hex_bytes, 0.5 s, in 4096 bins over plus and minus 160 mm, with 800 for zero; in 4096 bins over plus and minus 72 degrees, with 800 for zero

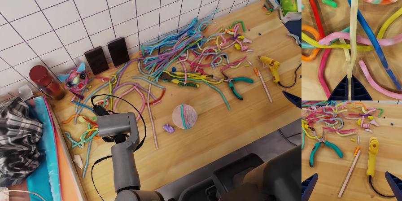R 574 929 361, -53 57 63, 78 3 63, 102. L -148 1050 206, -16 98 13, 65 1 76, 4. Camera 1073, 0 95 31, 100 0 0

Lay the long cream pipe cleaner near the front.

8008008008008008000005607F55307E77B488EFFF
